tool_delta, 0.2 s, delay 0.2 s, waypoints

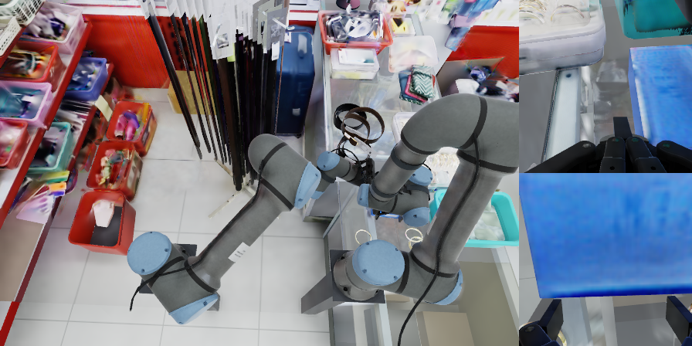R 527 1200 431, -1 99 -13, 99 0 -12, 87. L 501 1174 567, 81 58 -6, -12 6 -99, 0. Camera 1241, 0 88 47, 100 0 0

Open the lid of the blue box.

R506498513500500500500 L494506508501499500501
